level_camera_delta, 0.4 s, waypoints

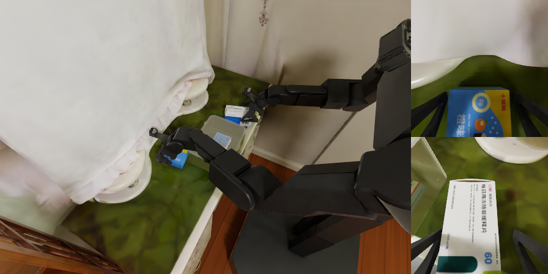R 178 757 697, -66 74 11, 15 -1 99, 100. L -172 778 491, -52 83 19, 32 -2 95, 99. Camera 809, 0 81 59, 100 0 0

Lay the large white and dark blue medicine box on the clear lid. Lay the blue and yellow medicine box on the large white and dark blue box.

R499505494500499499444 L499504498499500501446
